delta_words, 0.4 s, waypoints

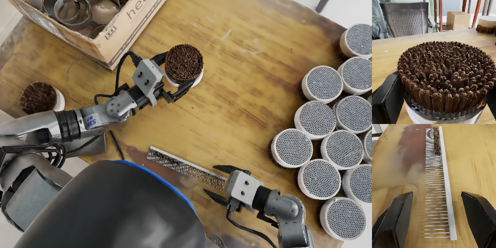R 59 681 22, -82 46 35, 40 1 92, 50. L -9 618 259, 77 12 62, 63 -1 -78, 70. Camera 700, 0 98 21, 100 0 0

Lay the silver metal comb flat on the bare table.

R left 2 down 16 away 1 tipaway 0 close 2 L right 0 close 41
